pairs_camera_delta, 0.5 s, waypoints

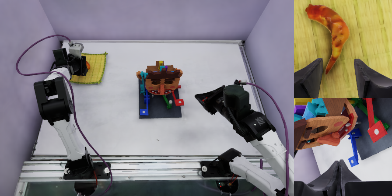R 207 -9 812, -28 -47 83, 48 69 55, 0. L -350 -161 1111, 19 -36 91, 97 19 -13, 40. Camera 954, 1 -49 -87

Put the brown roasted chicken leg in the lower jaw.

R: position x=+0 y=+0 z=+0 rotation rx=+0.6 ry=+0.0 rz=+0.1 | L: position x=+5 y=-11 z=-3 rotation rx=+2.2 ry=+1.1 rz=+1.1 grip=-1
